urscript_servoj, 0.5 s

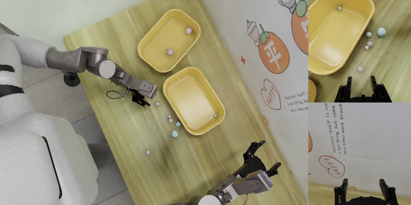R joints 11 9 3 -115 3 50 11, 575 -228 260, 95 15 -27, 16 -99 -1, 70. L joints 8 42 21 -129 -13 57 -28, 336 104 58, 39 -52 -76, -80 -60 0, 41. Camera 282 -42 1097, 6 12 -99, 91 -42 0
servoj([0.1923, 0.1587, 0.0439, -2.0074, 0.0508, 0.8651, 0.1948]) # right
rq_move(0) # right
servoj([0.1442, 0.7375, 0.3613, -2.2488, -0.2266, 0.9931, -0.4897]) # left
rq_move(106) # left

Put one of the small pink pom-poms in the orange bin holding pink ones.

servoj([0.1114, 0.7439, 0.4133, -2.2140, -0.2604, 0.9722, -0.4469]) # left
rq_move(104) # left
